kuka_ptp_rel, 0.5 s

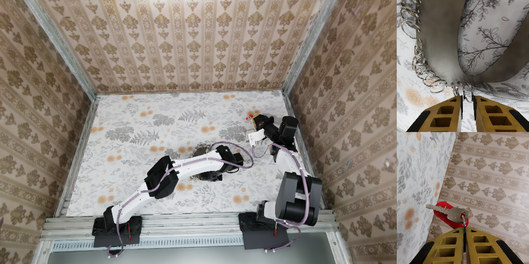R joints -17 78 39 19 -41 -113, 398 -296 203, 85 45 -27, 16 27 95, 2. L joints -70 143 125 -87 -14 -67, 199 -67 29, 12 33 -94, -2 -94 -34, 12. Camera -148 -39 973, 53 -1 -85, -3 -100 -1

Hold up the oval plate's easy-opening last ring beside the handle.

R: GRIP(0.0)
L: PTP_REL {A1 -0.01, A2 0.09, A3 0.37, A4 -0.25, A5 0.00, A6 0.00}
L: GRIP(11.4)
